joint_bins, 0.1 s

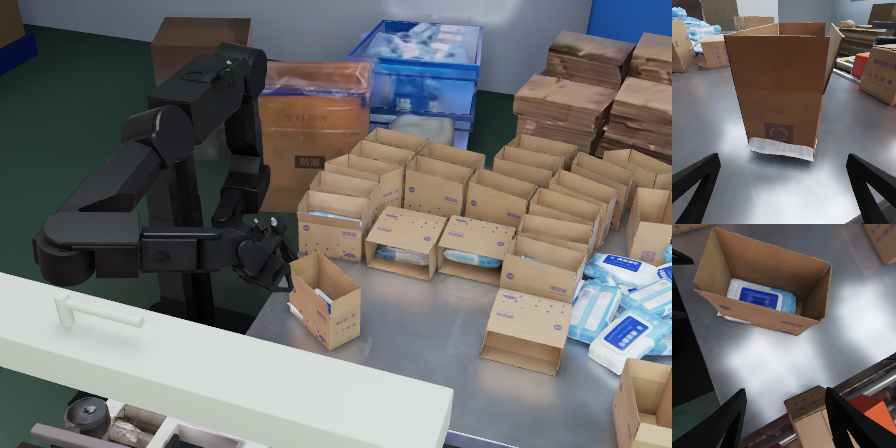R joints -24 82 38 -117 -61 34 40, 316 -294 219, 33 47 -82, 91 -38 15, 59. L joints -4 -9 -78 99 -2 56 -9, 231 -83 70, 91 -38 -17, -38 -92 -1, 99. Camera 866 -1466 1253, -28 78 -56, 94 34 0

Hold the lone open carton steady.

128 128 128 128 128 128 128 153 131 128 129 128 132 125 128 255
